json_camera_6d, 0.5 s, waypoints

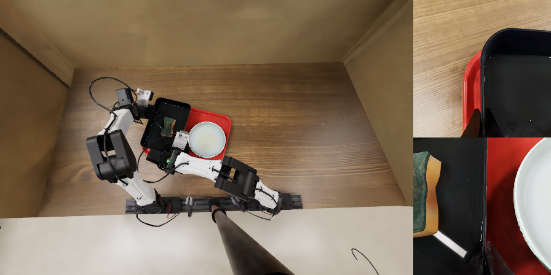R -124 21 869, 6 -47 88, 95 29 9, 3. L -265 -141 922, 32 -24 92, 94 19 -28, 3. Camera 896, 0 -31 -95
{"right": {"position": [-0.124, 0.021, 0.869], "rotation": [0.301, -0.831, -0.468, 0.952, 0.293, 0.091], "gripper": 0.003}, "left": {"position": [-0.265, -0.141, 0.922], "rotation": [0.104, -0.953, -0.284, 0.942, 0.186, -0.280], "gripper": 0.003}}

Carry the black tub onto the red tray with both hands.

{"right": {"position": [-0.123, 0.034, 0.887], "rotation": [0.306, -0.835, -0.457, 0.950, 0.301, 0.085], "gripper": 0.000}, "left": {"position": [-0.263, -0.125, 0.944], "rotation": [0.115, -0.958, -0.262, 0.942, 0.189, -0.277], "gripper": 0.000}}
